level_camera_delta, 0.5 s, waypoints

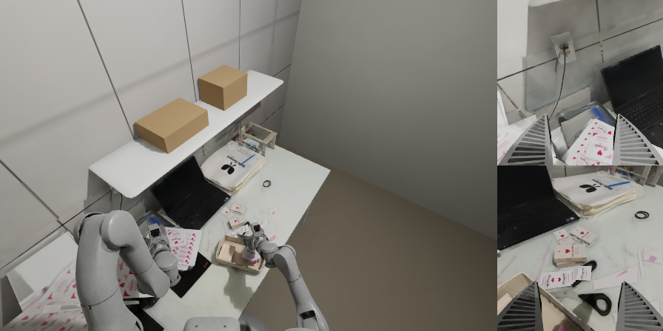R 43 1189 639, -24 70 67, 94 0 34, 118. L -417 983 530, -53 49 69, 84 20 50, 99. Camera 1311, 2 72 70, 100 -3 0

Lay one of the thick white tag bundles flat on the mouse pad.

R450537572494494498501 L500500500500500500501
